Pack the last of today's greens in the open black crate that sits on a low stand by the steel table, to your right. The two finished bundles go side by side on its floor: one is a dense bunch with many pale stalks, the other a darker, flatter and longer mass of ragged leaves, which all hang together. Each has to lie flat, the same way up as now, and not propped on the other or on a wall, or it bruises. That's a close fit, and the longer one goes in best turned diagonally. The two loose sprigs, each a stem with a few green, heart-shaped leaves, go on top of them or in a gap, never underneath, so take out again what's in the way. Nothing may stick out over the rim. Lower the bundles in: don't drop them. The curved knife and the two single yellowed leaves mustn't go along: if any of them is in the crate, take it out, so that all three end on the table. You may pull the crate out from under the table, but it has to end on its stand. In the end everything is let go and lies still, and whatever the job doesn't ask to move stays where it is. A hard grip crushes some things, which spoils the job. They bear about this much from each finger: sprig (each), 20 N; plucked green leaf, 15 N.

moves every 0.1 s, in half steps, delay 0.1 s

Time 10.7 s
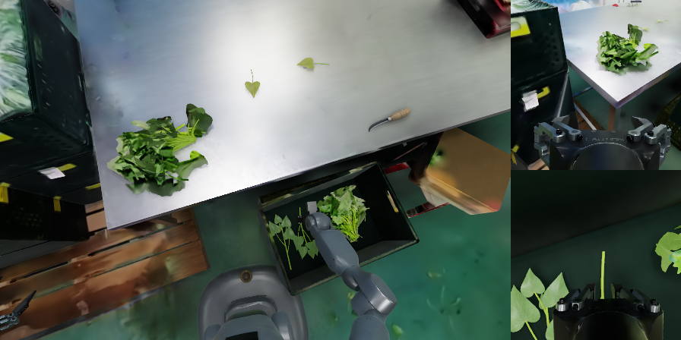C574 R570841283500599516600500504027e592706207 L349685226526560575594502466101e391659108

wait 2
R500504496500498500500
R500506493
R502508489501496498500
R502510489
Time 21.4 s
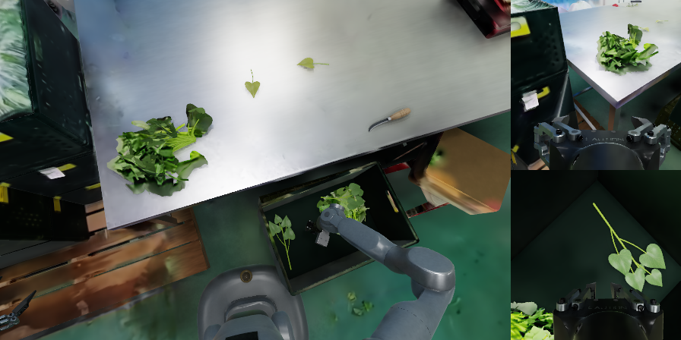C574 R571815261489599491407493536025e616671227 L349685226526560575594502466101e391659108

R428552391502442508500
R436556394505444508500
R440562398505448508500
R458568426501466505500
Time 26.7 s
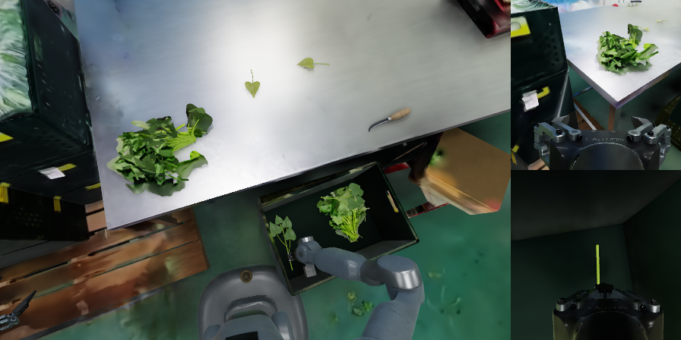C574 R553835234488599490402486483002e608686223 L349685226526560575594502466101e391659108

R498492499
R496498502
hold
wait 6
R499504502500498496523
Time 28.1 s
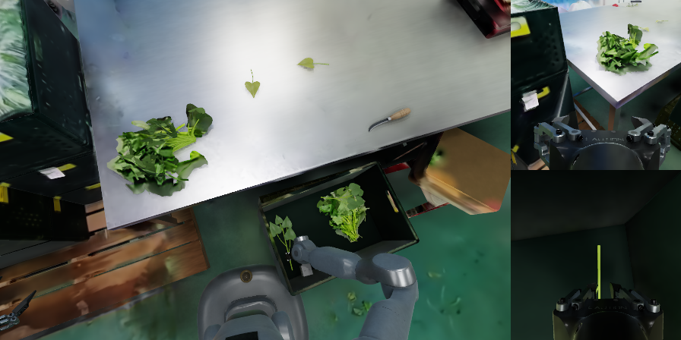C574 R552836234494599489402492481023e605688225 L349685226526560575594502466101e391659108

R505512499500500496500
R503514495
R501512494
R506512494
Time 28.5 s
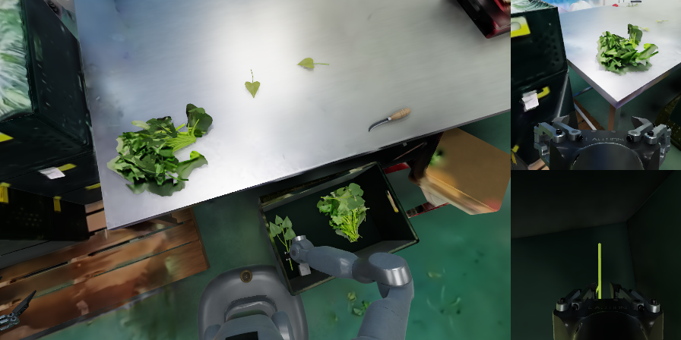C574 R552838234496599489402494481023e603689225 L349685226526560575594502466101e391659108

R505514496
R503514495
R503512495
R503512495
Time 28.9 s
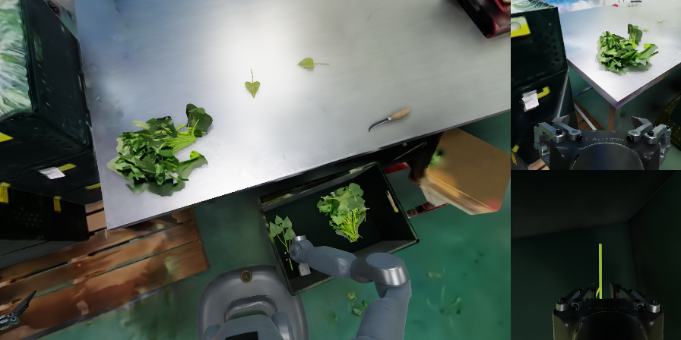C574 R552840234496599489402494481023e601691225 L349685226526560575594502466101e391659108

R503514495
R503514495
R503512495
R503512495
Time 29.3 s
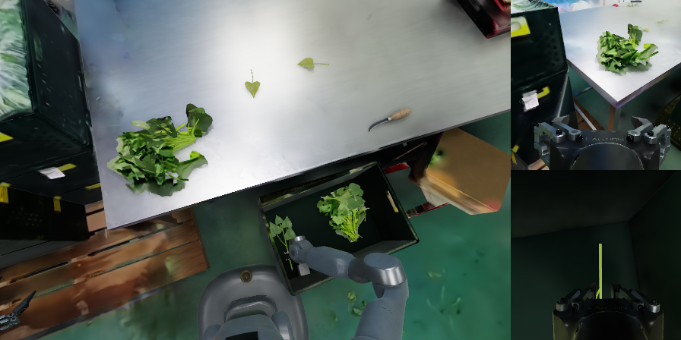C574 R552842234496599489402494481023e600692225 L349685226526560575594502466101e391659108

R503512495
R503514495
R503512495
R503512495
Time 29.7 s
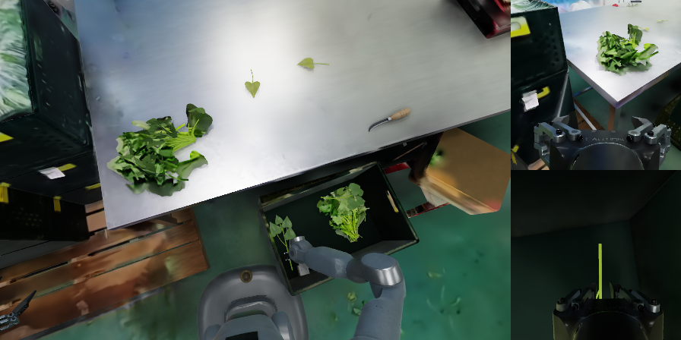C574 R552844234496599489402494481023e599693225 L349685226526560575594502466101e391659108

R503512495
R503514495
R503512495
R505512496
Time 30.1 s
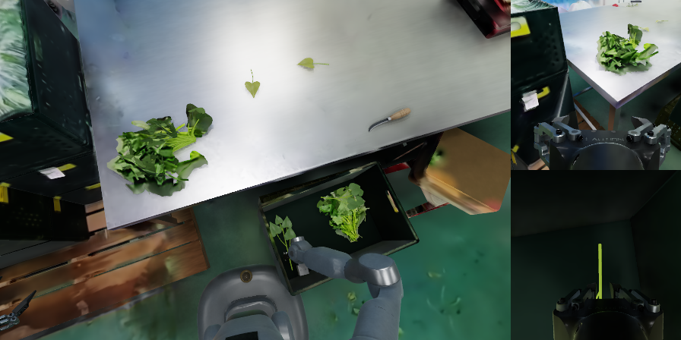C574 R552846233496599489402494481023e597694224 L349685226526560575594502466101e391659108

R503514495
R503514495
R503512495
R504510498
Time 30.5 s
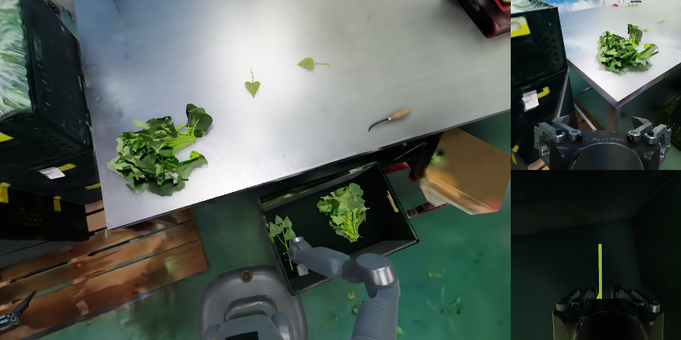C574 R552848233496599489402494481023e596695224 L349685226526560575594502466101e391659108

R504508498
R503508495
R503508495
R500500500
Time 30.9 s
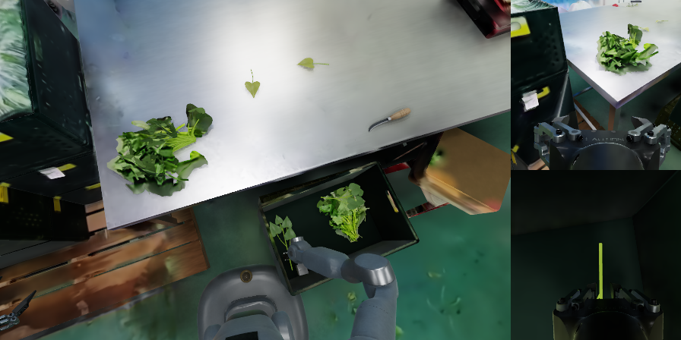C574 R552849233496599489402494481023e595696224 L349685226526560575594502466101e391659108

hold
R501498498
hold
R501500498500500500482
R504500500500500500482
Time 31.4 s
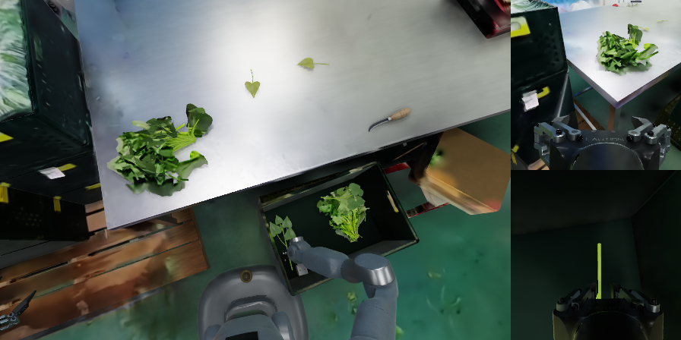C574 R552848233496599489402494481021e595696224 L349685226526560575594502466101e391659108

R504500500500500500487
hold
hold
hold
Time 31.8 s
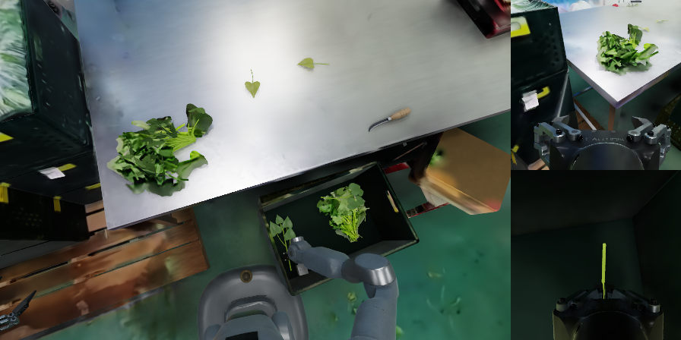C574 R552848233496599489402494481004e596695224 L349685226526560575594502466101e391659108

hold
R500486500
R500472500
R497454501
R493444500
R492440502
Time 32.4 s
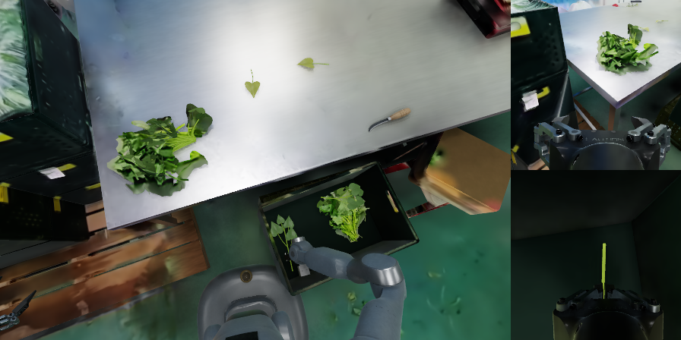C574 R553842233497599489402495481004e600692224 L349685226526560575594502466101e391659108

R490442501
R490466501
R490488501
R496498500
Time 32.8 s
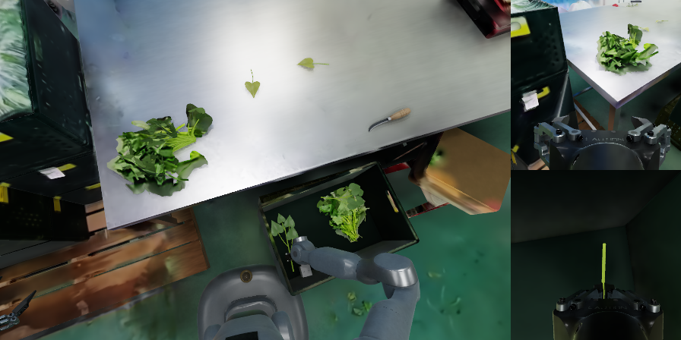C574 R553834233496599489402494481004e606687225 L349685226526560575594502466101e391659108

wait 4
R514478508509500501500
R529456518517498503500
R550434525526496504500
R552420529531494507500
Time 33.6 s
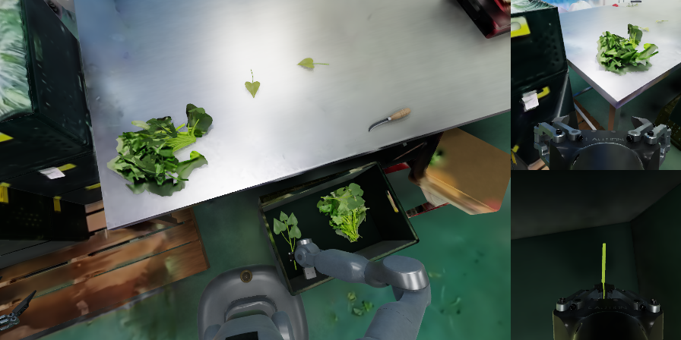C574 R558826238495600501402495479004e614679222 L349685226526560575594502466101e391659108

R559418531531492507500
R565422535531492507500
R576438541529494506500e555428451
R589452542527494505500e545436452
